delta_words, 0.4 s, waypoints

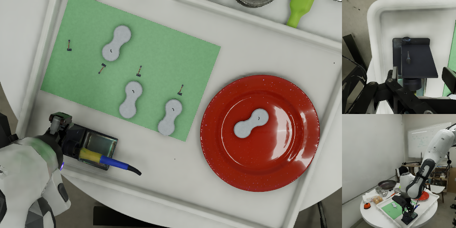R -235 787 -172, 1 100 1, 34 -1 94, 71. Camera 855, -3 99 -15, 100 3 0

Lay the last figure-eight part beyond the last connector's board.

R right 8 up 42 near 2 tipaway 0 open 1
